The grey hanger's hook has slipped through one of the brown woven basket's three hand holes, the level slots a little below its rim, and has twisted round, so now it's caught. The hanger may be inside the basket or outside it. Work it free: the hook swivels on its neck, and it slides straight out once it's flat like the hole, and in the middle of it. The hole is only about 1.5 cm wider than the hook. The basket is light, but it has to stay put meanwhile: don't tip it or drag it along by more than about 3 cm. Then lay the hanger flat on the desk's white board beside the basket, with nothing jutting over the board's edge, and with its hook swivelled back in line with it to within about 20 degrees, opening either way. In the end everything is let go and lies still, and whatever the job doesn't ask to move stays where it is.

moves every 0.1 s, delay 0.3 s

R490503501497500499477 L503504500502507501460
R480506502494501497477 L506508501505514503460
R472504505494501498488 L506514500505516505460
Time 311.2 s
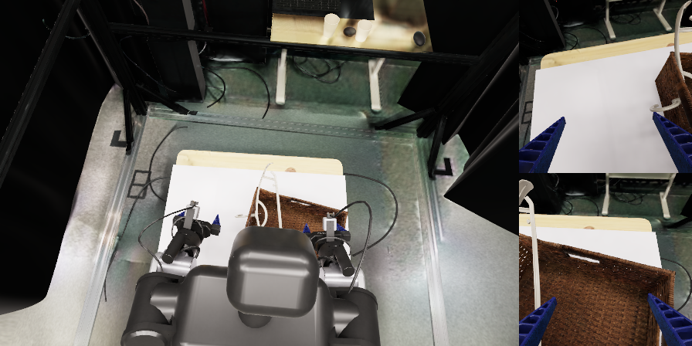C566 R563800333496559580600501505104e562754214 L455797344520557580597499476103e428753225

R471505505494500498500e497510520 L508515500505516504462e453486516
R472506504494500498500e505509520 L509517500505517503475e454485522
R471506504495499497500 L511519500505517504490
R470506504495500498500 L511521501505516504500
R471507503495500499500e496507521 L512521501505516504500
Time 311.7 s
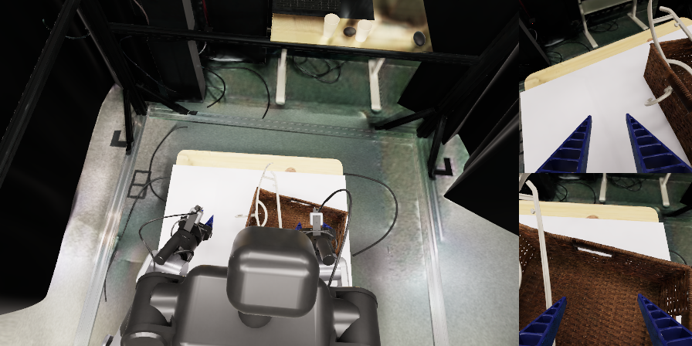C566 R552804334501569573600495503081e556758222 L460803344541550576586507449033e410748232

R472507504495500499500e503507523 L511522501505516504500
R473508504495499497500 L513522500505517504500
R482504503e501503515 L506514500503510503500e487490532
R483505502497500499500e505504517 L507513501503510503500
R490504502e507503514 L507508500502507502500e495495523
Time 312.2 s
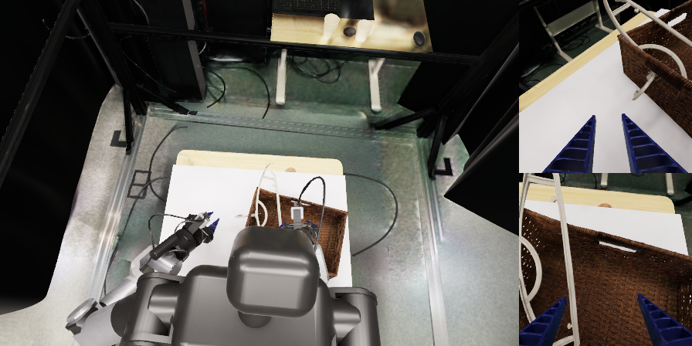C566 R538807337504575566600492503081e554761232 L466813344559545566567518428032e395741251

R482505503497499499500 L505512502503510503500
R479509503495500498500 L512516501505515503500
R483506502e503502520 L504511503504510504500e502497525
R486506503498499498500e506501522 L506510501503509503500
R491505502498499498500 L505508500502507501500
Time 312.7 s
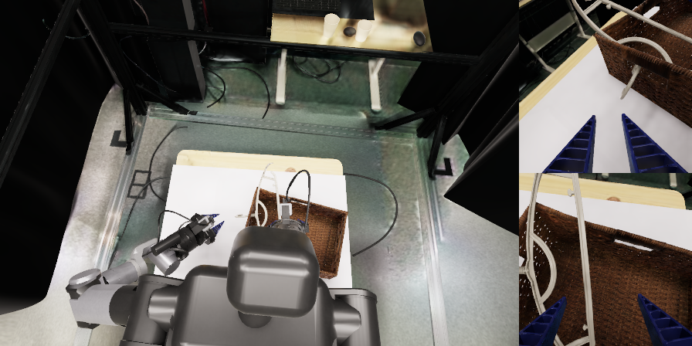C566 R529810339506579561599490503081e553763241 L471819345569544557551526418032e392737268

R488506504497500498500 L506508502503509502500
R489510504495501498500e500499527 L508509502504511503500
R489509505495500498500e505498530 L507508503504510502500
R496505504498499497500 L504505501502505501500
R495504502498500499500 L503504501501504502500
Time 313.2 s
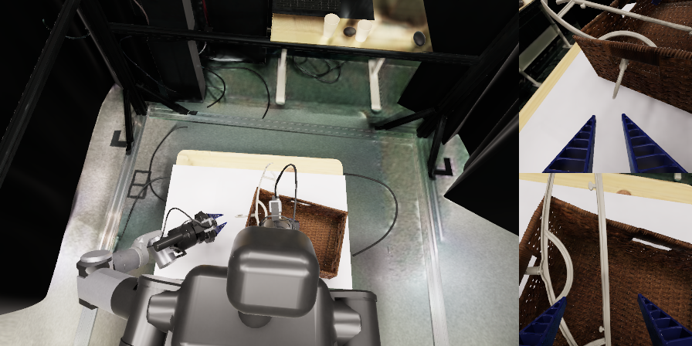C566 R524813340508581558599489503081e552763249 L473823345575544549539531413032e394736279

R495506502497500499500e506497519 L504503501502506501500
R495505503e510496523 L504502502502506501500
R498504503498500498500 L503503501501505502500
R496505502497500498500 L504501501502504501500
R495504502e504495519 L504502501502504500500
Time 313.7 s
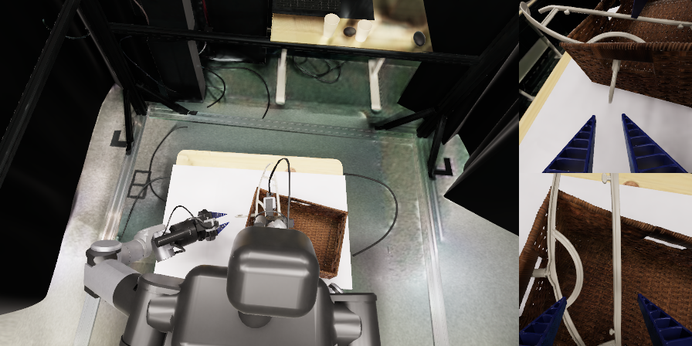C566 R521816342510584553599486503081e554762260 L475825345580544541527536410032e398737286

R497504502498500499500e509495521 L503503501501504501500
R500502502 L501501501
hold
hold
hold
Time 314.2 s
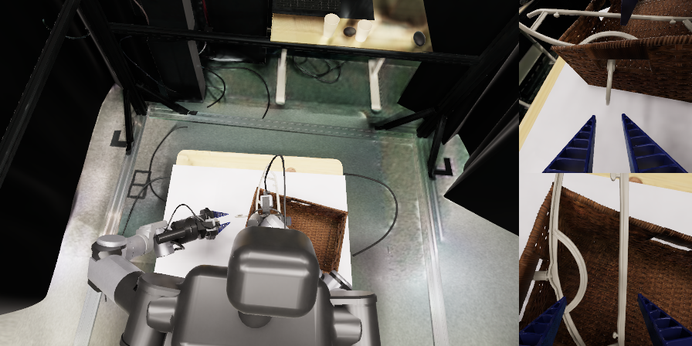C566 R519818344511586550599485504081e557760267 L477826346582544537521538410032e401737289

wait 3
R501508504 L507504504501501500500
R502514508 L514507506
R503514508500501500500 L516506507
R502507505e511494516 L508504504
R501505504e513493519 L506504504
R502505507 L507504504501501500500
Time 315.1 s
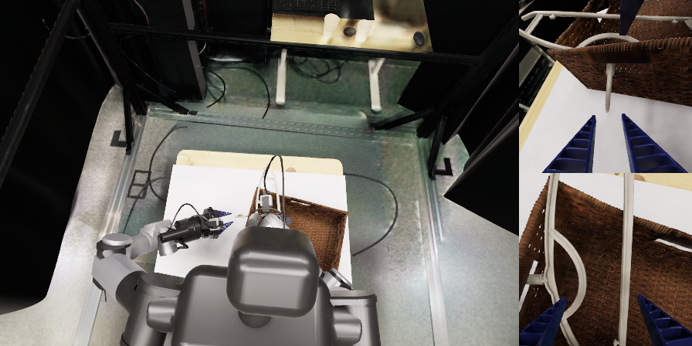C566 R520823345512586550599484504081e557760269 L481828347582544537520539410032e404739290

R500507504 L508503503
R500506503 L506503503
R500505504e506494513 L506502503
R499505504499500501500e508492516 L507502503
R501504506 L507502503
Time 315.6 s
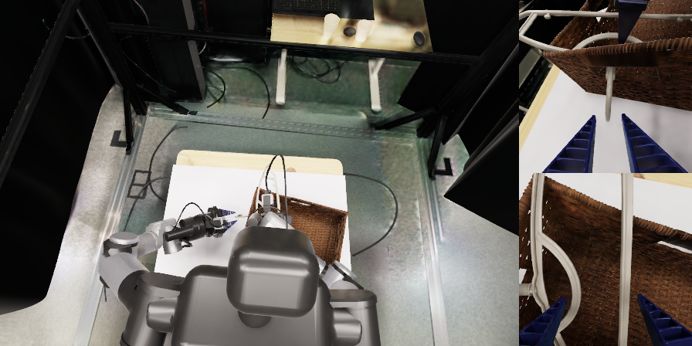C566 R521825347512586550599484503081e560758274 L484830348582544537519539410032e407741292

R500503503 L505502502
L502501501
Re502498505
Re502498505
R499499502
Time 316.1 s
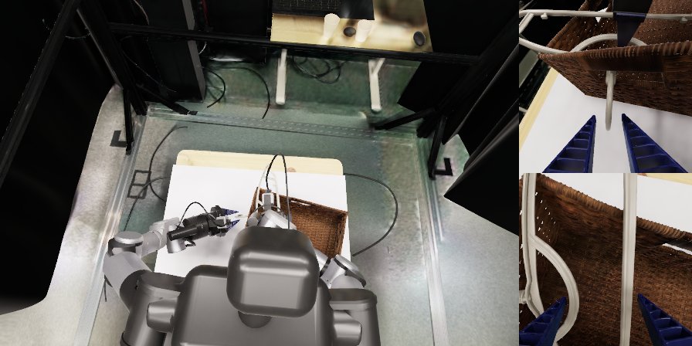C566 R521828348512586549599485503081e562756278 L486831349582544537519539410032e409742292

hold
hold
hold
hold
hold
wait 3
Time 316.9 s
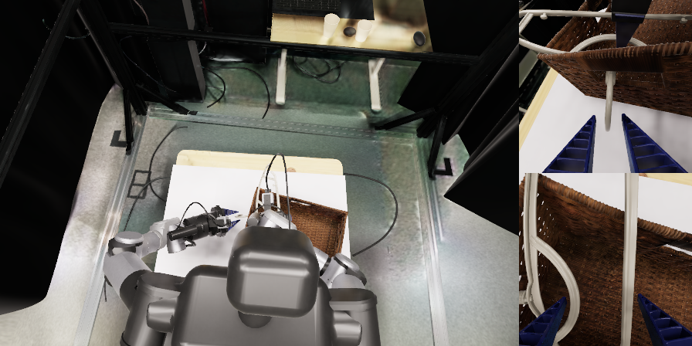C566 R521828348511586549599485504081e563756278 L486831349582544536519539410032e409742292

R500500500500500500460 L500500500500500501467
R500500500500500500460 L500500500500500501467
R500500500500500500460 L499499501501500500483
R500500499500500500460 L499500500500500500495
R501500500500500500460 L499501500500500500495
R501500500500500500460 L499501500500500500495
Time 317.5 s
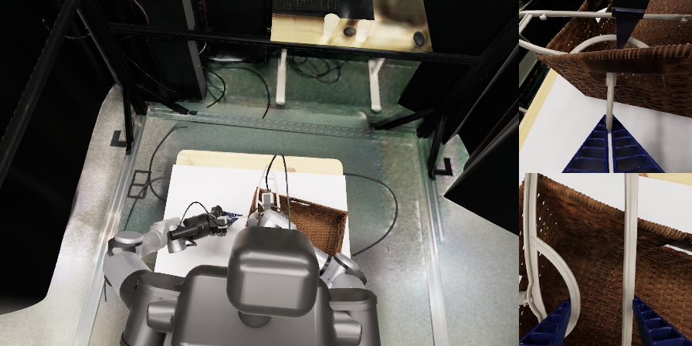C566 R520828349511586549599485504066e563756278 L487831349582544537519540410006e409742292

hold
hold
L500500500517509509495
L500500500534519517495
L499500500537520518494
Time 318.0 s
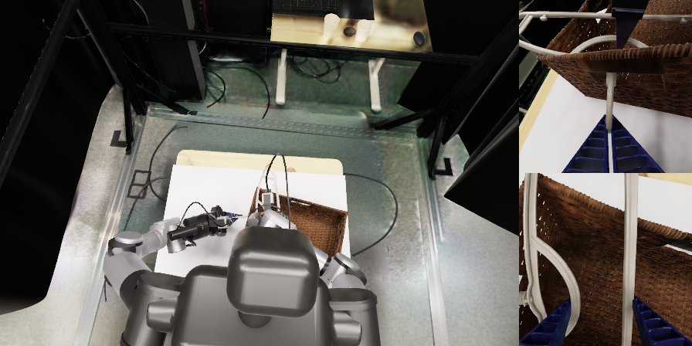C566 R520828348511586549599485504066e563756278 L487831349582543536519540410006e409743292

L499500501538520518493
Re504494510 L499500501538520518492
Re505493511 L499500502538519518491
L499499502538519518491
L499499502537520518490
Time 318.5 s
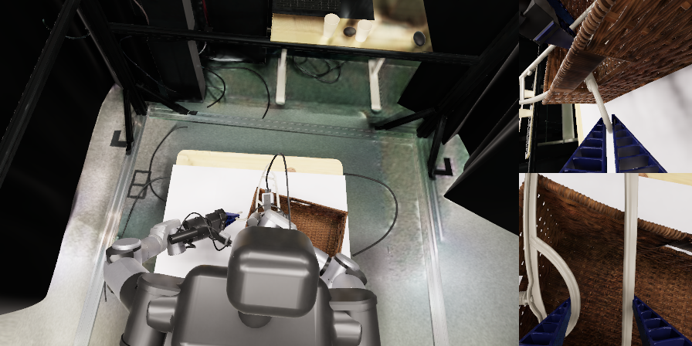C566 R521828348511587549599486503065e563755279 L487831349582544536470587462010e410746287

L499498503521511509490
L498498503508503502490e506508490
L499498503
L500498502
L499498502
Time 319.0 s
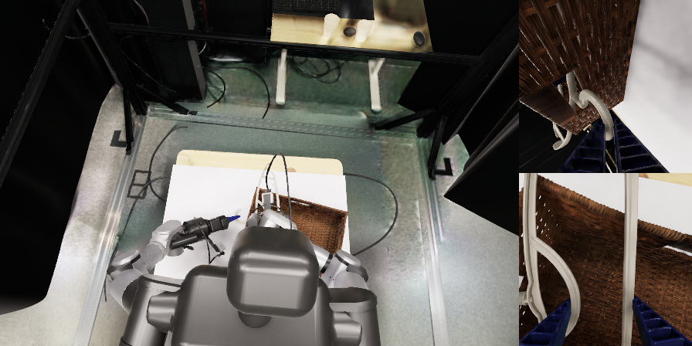C566 R520827349511586550599486504065e564754281 L486832349582545536448584515011e413751280

L499498502
L500498502
L500499501
L500499501
hold
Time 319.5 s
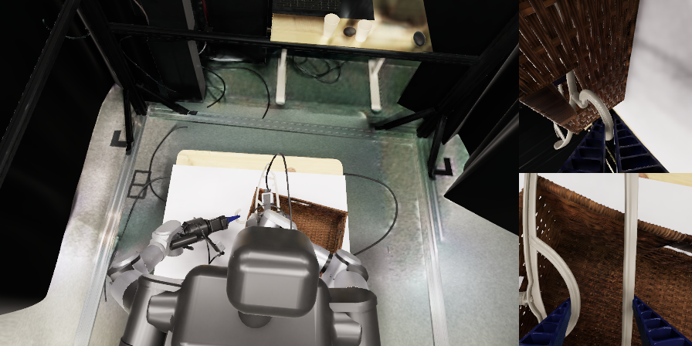C566 R520827349511586550599486504065e564754281 L486832349582544536448584516011e413752280

L500499501500499500521
L500499501500499500521
L500500500500500500515
L500502498
L501501498
L501501498
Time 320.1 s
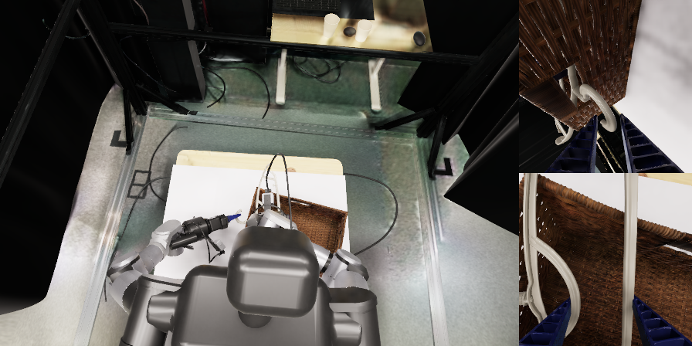C566 R521828348511586549599485504065e565754281 L486831350582544537448584516029e413752280

hold
L492496495
L484492491
R500499502499501501490 L478490490
R501499503499501502490 L480488490
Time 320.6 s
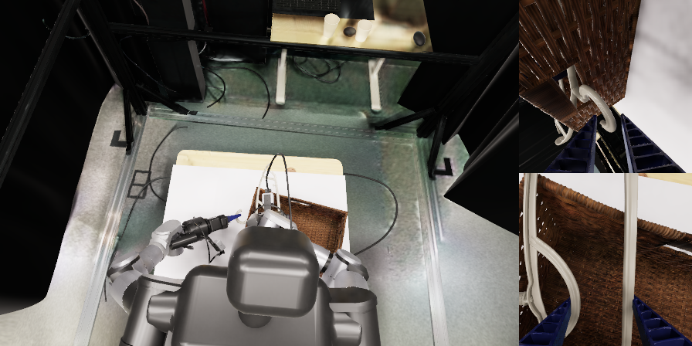C566 R521828348511586549599485504065e565754281 L486831349582544537448584516030e412751279

R503498504499500502490e509494508 L483490491e489497482
R503498505499500502490e509493509 L487492493e495501483
R504496504500499500490 L489492496
R502495501499498499490 L491494497
R502495501 L492496497
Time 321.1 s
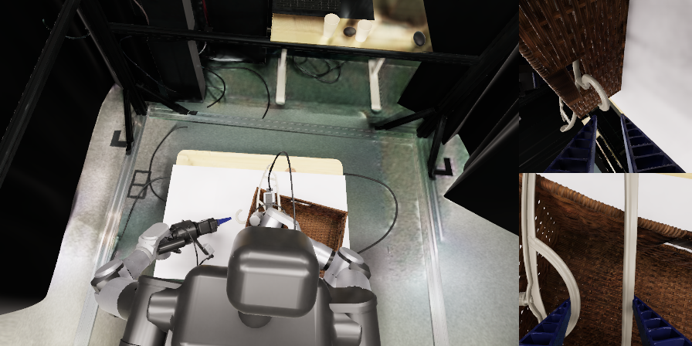C566 R522828349509588547599488503065e567753283 L475826344582544536448584515030e404748273

R501495502499498499490 L494496497e500502490
R502496501 L495496497e502504489
R501495503500499499490 L495496498
R501496502499499499490e504494508 L495496498
R501496502e504494508 L495497498
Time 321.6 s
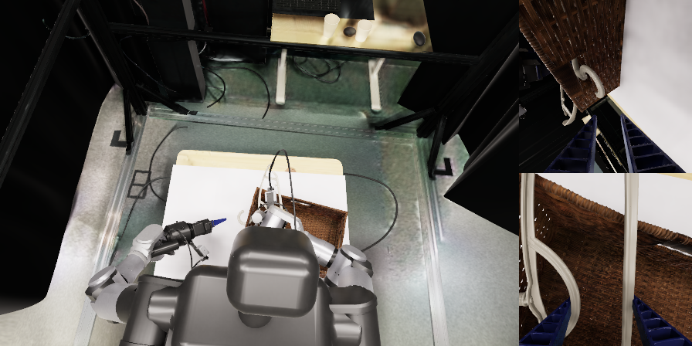C566 R523826348510589545599486506065e568751284 L471824343582544536448584515030e402748269

R501497503 L497498499
R499498502 Le503503496
R498498502 Le503503496
R498498501
R498499501
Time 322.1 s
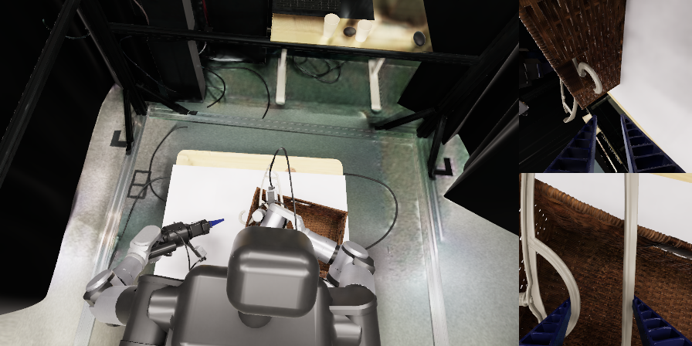C566 R525826348510589544599485507065e569750286 L470823342582545536448584516030e401748267

R499499501
hold
hold
R504498499498497499490 L500500499500500500540
R509496498497494499490 L500500500500500500540
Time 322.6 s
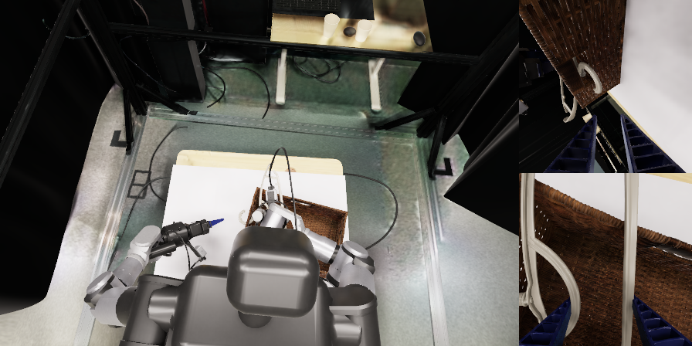C566 R524825348510589544599485507065e570749286 L470823342582544537448584515030e402748266

R515497499498496499490 L500500500500500500535
R517499499498499500490 L500500500500500500516
R517500496 L500500500500500500506
R518499497 Le506505496
R519499496500499501490 Le507506495
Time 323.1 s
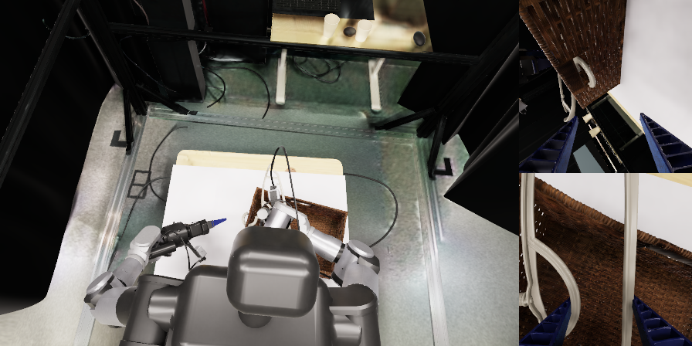C566 R529824347509591541598484514065e575748286 L470823342582544537448584515079e402748265

R522499496
R514488499498497508490
R504476504496495515490
R502469510497495516490 L499490501498503497500
R500471507497495516490 L501478501497505494500
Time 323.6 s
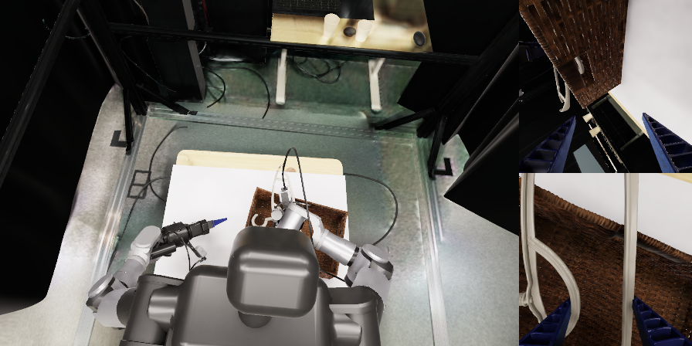C566 R538823344503592538598490517065e585745283 L470823342582544537448584515079e403749265

R499472504497495516490e520489492 L501474505498505494500
R498473503496495516490e516491492 L504474503497505494500
R496475502496496516490 L507475504497505494500
R497476503497496516490 L509475504498505494500
R496478500496496516490 L511476505498505494500
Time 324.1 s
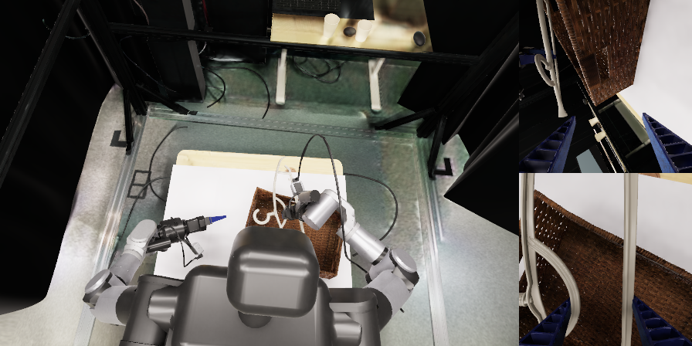C566 R536807347470590531594522528065e598738279 L471813343588538529457589514079e401747269

R496480500495497516490 L512477505497505495500
R494482499495499516490 L514478505497505495500
R494483499494501516490 L515478505498505495500
R493485498494501516490 L516480505498505495500
R492487498493502516490 L516481505498505494500
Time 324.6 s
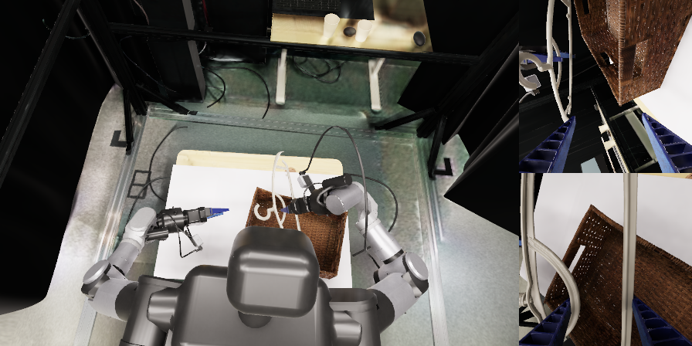C566 R532795346441578521580551532065e601736277 L477800345594529519468594512079e400744275

R492488497492502516490 L518482505497504494500
R492489497493502516490 L519482505497504495500
R492490497493503516490 L520483504498505495500
R492491497492503516490 L521484504498505495500
R492491497493502517490 L522486504497505495500
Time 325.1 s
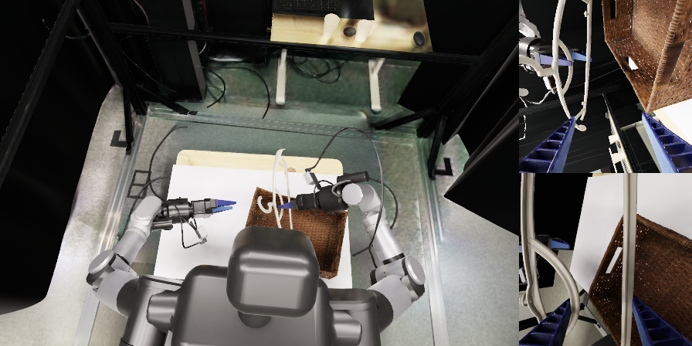C566 R527788345422561515562574524065e600739276 L484791347597521511477597510079e403744281

R492491497493502517490 L523486504497505494500
R492493498492502516490 L524488503497504494500
R492494498492502516490 L524490502497504495500
R496497500496502509490 L514495501499503497500
R497498501497502508490 L513496501499503497500
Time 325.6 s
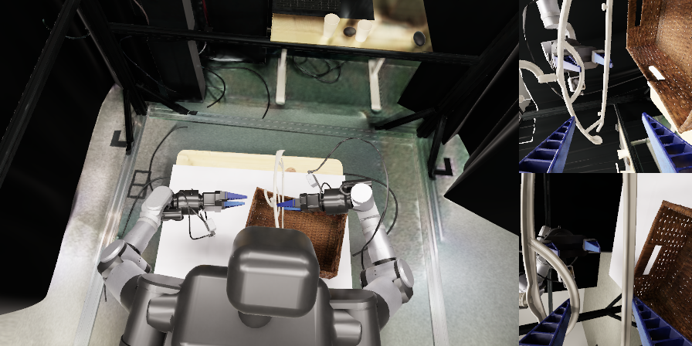C566 R521782343406532511533594511065e593744276 L497782349599511501489599506079e410745289

R495495500496501511490 L516497500498503497500
R495497499495501510490 L518495500498503497500
R498497501497501505490 L509498500
R499499501498501504490 L507499499499502498500
R498498501498501506490 L509499499499502498500
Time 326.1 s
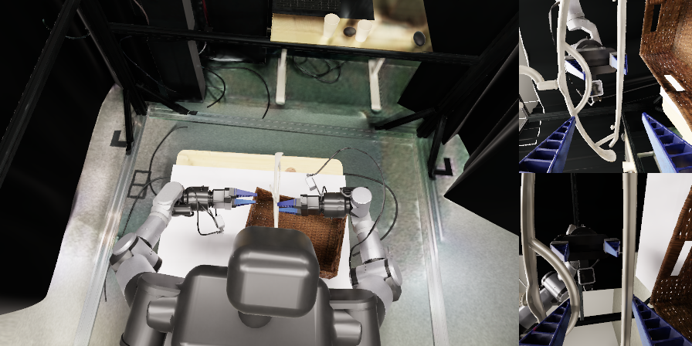C566 R519780342402516511517599504065e588747278 L504780349600505496495600503079e416746293

R498499500498501505490 L510499499499502498500
R499498500498501504490 L508499499
R499498501498501505490 L507500499499501499500
R498498501498501505490 L507500499499501498500
R498498501498501504490 L508499499499502498500
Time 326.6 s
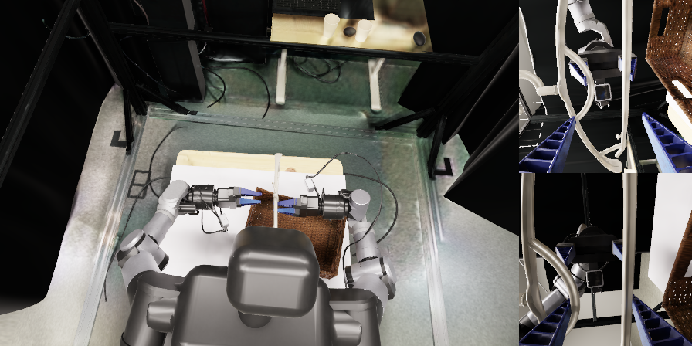C566 R518779342401507512507600500065e585748280 L509779349600502493498600502079e421747296

L506500499
L503500499
L501500498
L501500498
hold
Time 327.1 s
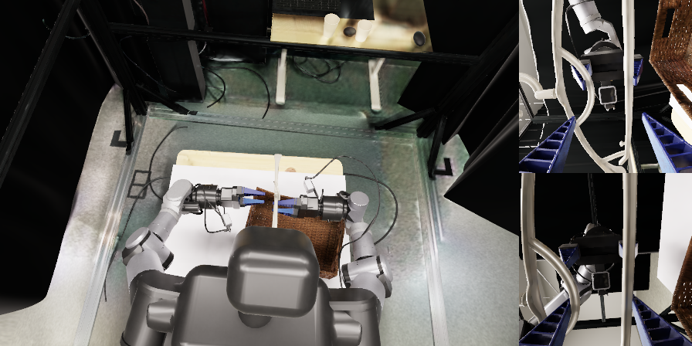C566 R517779342401502513502600497065e583748281 L511779349600500492500600501079e424747298

hold
hold
hold
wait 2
L510500499
L518500499499499500500
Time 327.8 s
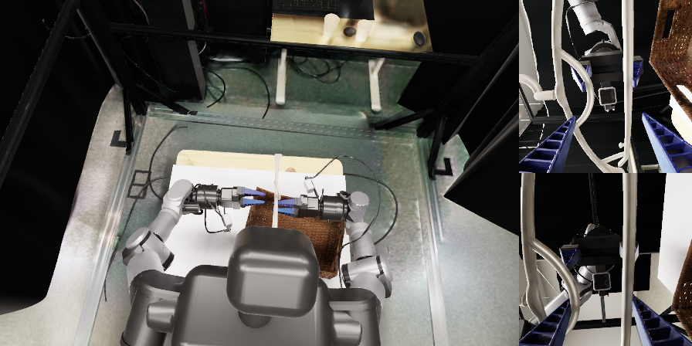C566 R517778342401502513502600497065e583748281 L511779349600500491500600501079e424747297

L518500499
L509501499
L508500499
L509500500
L510500499
L508500500
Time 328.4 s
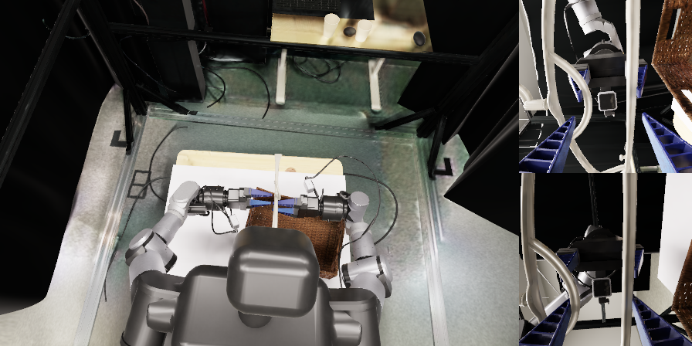C566 R517778342401502513502600497065e583748281 L518779348600500493500600500079e426748297

L507500500
L507500500499500500500
L508499500
L506499500
L503499500
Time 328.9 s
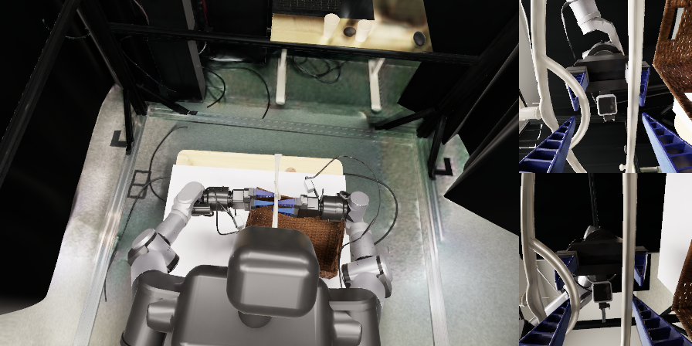C566 R517778342401502513502600497065e583748281 L522779347600500492500600499079e428749297

hold
hold
hold
L501500500500499500460
L500500500500499500460
L499500499500500500460
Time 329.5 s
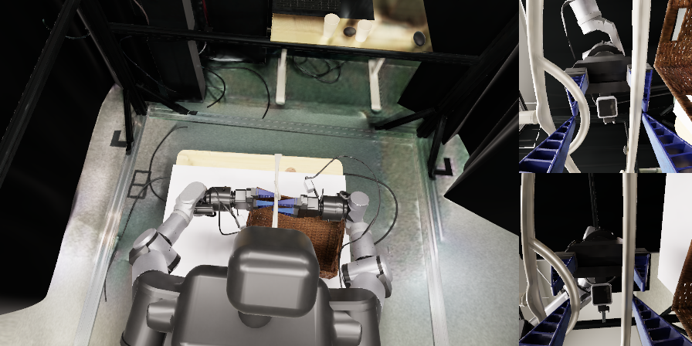C566 R517778342401502513502600497065e583748281 L523779347600500493500600498079e429749297

L499500500500500500460
L499500500500500500460
hold
hold
hold
